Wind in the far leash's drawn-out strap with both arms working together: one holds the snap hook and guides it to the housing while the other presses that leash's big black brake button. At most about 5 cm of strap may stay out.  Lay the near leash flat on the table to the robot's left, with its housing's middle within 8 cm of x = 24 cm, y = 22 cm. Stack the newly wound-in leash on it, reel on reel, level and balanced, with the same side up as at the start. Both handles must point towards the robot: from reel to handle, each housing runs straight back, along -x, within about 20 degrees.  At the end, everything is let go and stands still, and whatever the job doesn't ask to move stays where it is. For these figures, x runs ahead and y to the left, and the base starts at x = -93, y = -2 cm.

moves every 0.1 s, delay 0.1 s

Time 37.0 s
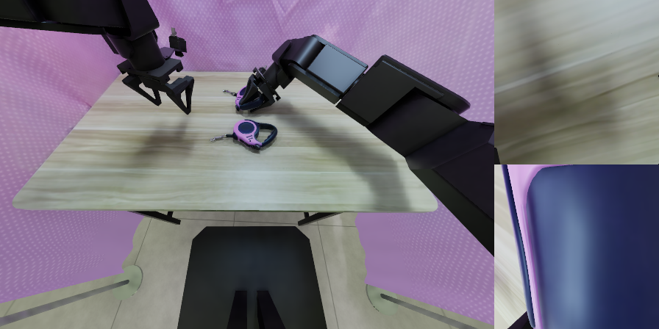C560 R500578349431568476571571499042e587542307 L455559324500600500593500463086e396485281

R516495509
R515494509
R516494509
R518494510
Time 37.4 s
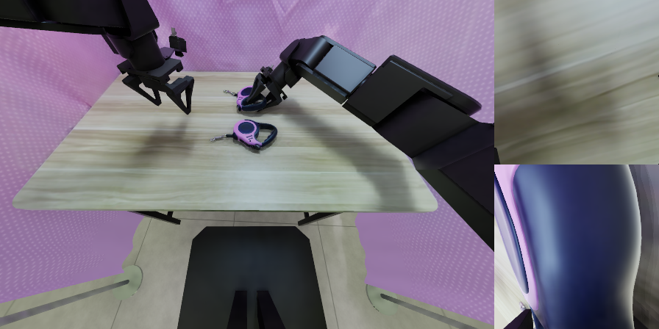C560 R506578351431568475570571499046e590542305 L455559324500600500593500463086e396485281

R519494511
R519494512
R518494512
R513494510
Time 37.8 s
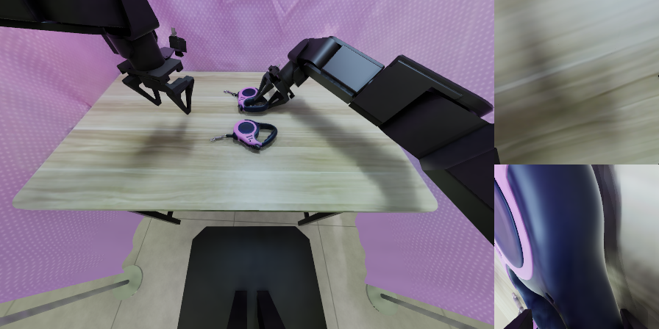C560 R511578353430567475569572499046e593541304 L455559324500600500593500463086e396485281

R513494510
R514494510
R514494510
R512494509
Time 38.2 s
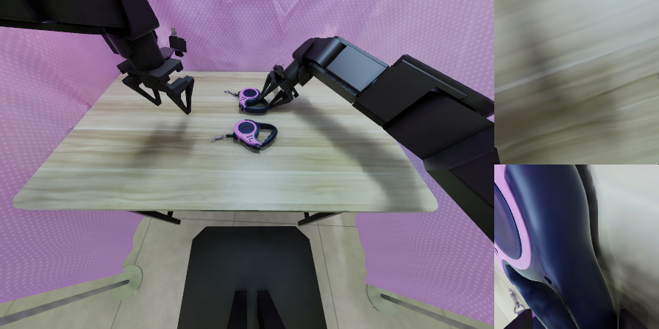C560 R515578354430567475569572499045e595541304 L455559324500600500593500463086e396485281

R510494509e504488501
R510493509e504488501
R512493508
R508492507
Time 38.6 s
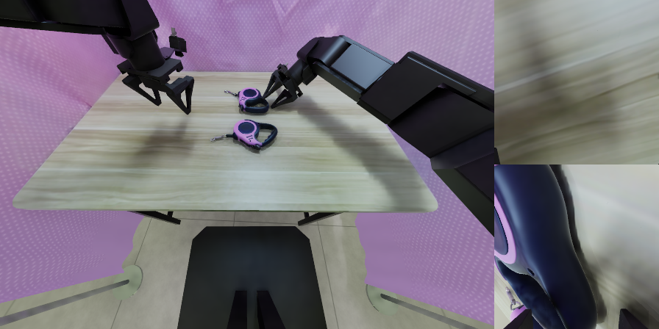C560 R519578355430567475569572498046e596539303 L455559324500600500593500463086e396485281

R503492505
R502492505
R501492504
R501492504
R501492504
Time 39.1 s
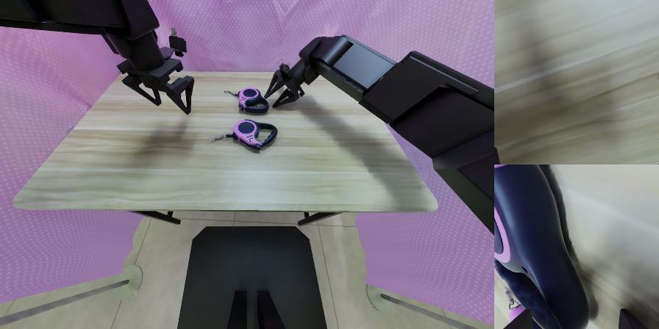C560 R520577356430567476569572498046e597539303 L455559324500600500593500463086e396485281

R500493504
R499496502
R499498500
hold
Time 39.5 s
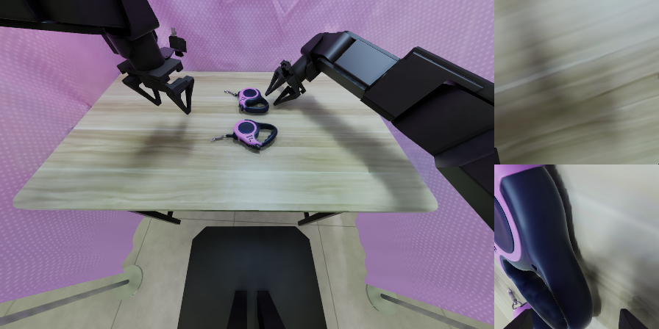C560 R521576357430567477569572498046e597537303 L455559324500600500593500463086e397485282

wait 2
R503493501502497497500 L506501499
R507486502504495494500 L513501499
R513478507508493490500 L524502499
R517476507510491487500 L531504499
R523478509510491486505e501458503 L535506497
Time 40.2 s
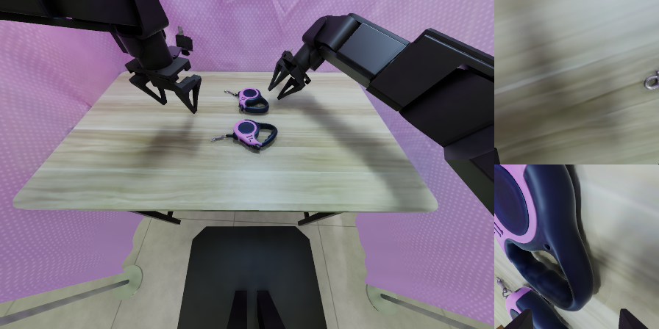C560 R523571358437574475575566507046e597532305 L459559325500600501594500465086e399484284

R526481510510491487505e501458501 L534508496
R531485511509492486508 L533506498
R532489512509492486505 L533505499e521515522
R530490511508492486507e497463498 L533506499e521518522
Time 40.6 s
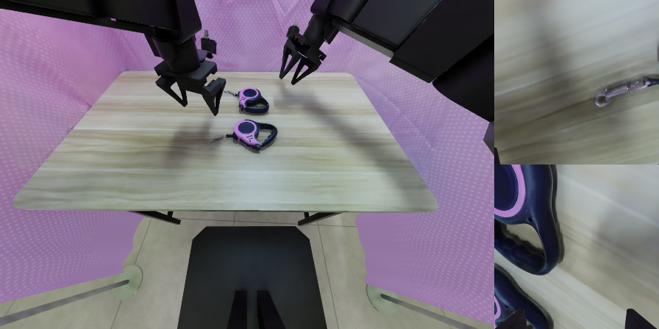C560 R533562362458589481584546531053e597515305 L473560325499600501593501464086e410484293

R530486512509492486505e495461497 L534508497
R531484512509492486507 L533506498
R530488511508494487505 L531505499
R520495507505497492500 L520505499
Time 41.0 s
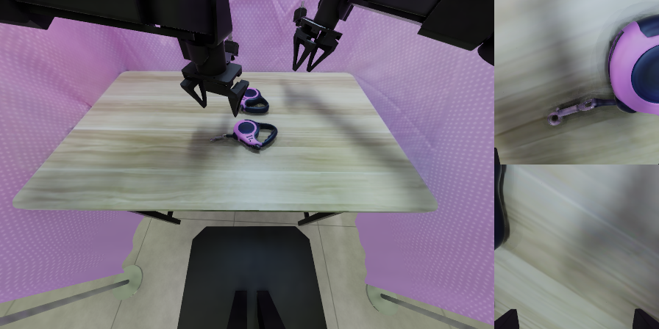C560 R543557366477596488585526546061e595502304 L484561325499600501593501463086e418488299

R516495506504497493505e496481497 L516505498
R516494506504496493505e494478497 L515504499e511514510
R516491506504497493500 L518505498e513515510
R511493505504497495500 L516506497
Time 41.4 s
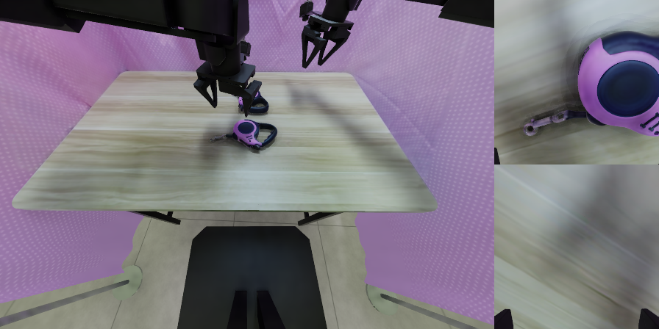C560 R551553368490599494584512553067e594495303 L491561325499600502593501463086e425490303

R507499504503497496500 L510504498
R507499503502498497500e491484498 L509503499
R507497503502498496500e489480498 L509504498
R511493504503499494500 L510504497
